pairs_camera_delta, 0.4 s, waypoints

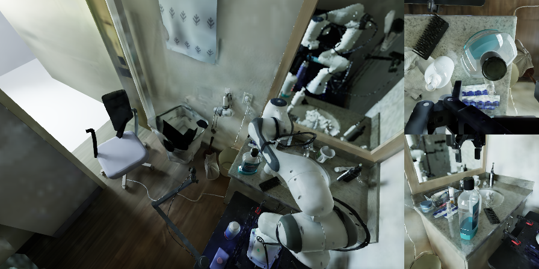R 325 64 1071, -1 60 80, -87 -40 29, 87. Camera 1229, 0 -59 -80

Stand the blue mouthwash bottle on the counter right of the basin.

position x=-1 y=+49 z=+67 rotation rx=+0.3 ry=+0.3 rz=-0.1 grip=+1
